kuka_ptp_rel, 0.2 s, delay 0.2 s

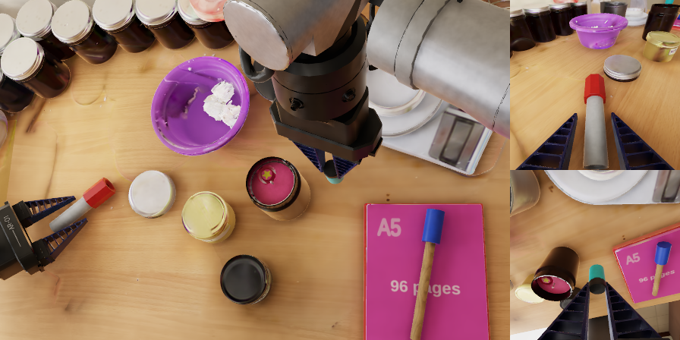R joints -72 -42 64 -84 -86 88 -13, 340 -102 120, -17 6 -98, -34 -94 0, 22. L joints -8 60 -55 -51 11 -63 60, 294 327 16, 61 -72 -34, -77 -64 0, 45. Camera 163 -205 740, 26 30 -92, 9 -95 -28

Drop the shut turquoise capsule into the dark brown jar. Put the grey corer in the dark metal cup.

R: GRIP(0.0)
L: PTP_REL {A1 5.59, A2 8.82, A3 3.01, A4 -17.07, A5 4.54, A6 11.77, A7 4.05}
L: GRIP(46.2)
